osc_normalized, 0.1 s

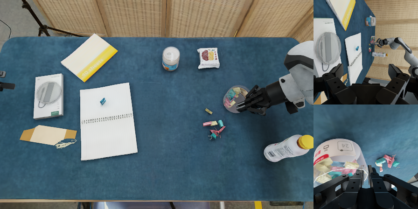R 550 -309 64, -15 67 -73, -97 5 25, 8. L 551 536 158, 7 -96 -26, 2 -26 97, 85. Camera 234 -14 824, 37 3 -93, 7 -100 -1

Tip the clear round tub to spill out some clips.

[0.000, 0.000, 0.000, 0.000, 0.000, 0.000, 0.95, 0.000, 0.000, 0.000, 0.000, 0.000, 0.000, -1.00]
